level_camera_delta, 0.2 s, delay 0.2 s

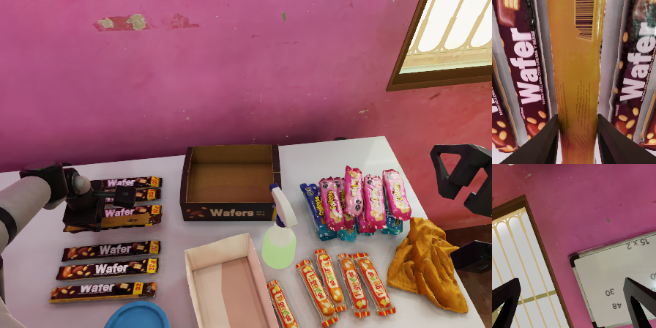R 291 363 310, -14 39 91, -94 -34 0, 89. L -343 726 434, 1 100 1, 10 1 -100, 32. Camera 778, 0 77 64, 100 0 0

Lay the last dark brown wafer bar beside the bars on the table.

R502502500 L491520497501500501496
